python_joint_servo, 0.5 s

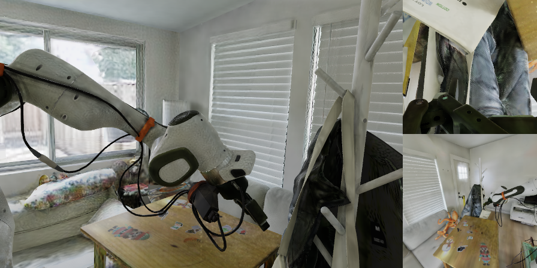R joints -9 -9 -18 -134 12 163 -15, 563 -282 187, 59 -18 -78, 36 93 5, 87. Camera 6 -715 506, 63 77 -14, 78 -63 4
arm.servo_j([-0.150, -0.157, -0.319, -2.335, 0.210, 2.847, -0.268])
arm.gripper.move(0.087)

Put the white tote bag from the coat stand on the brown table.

arm.servo_j([-0.153, -0.092, -0.349, -2.284, 0.282, 2.924, -0.302])
arm.gripper.move(0.088)
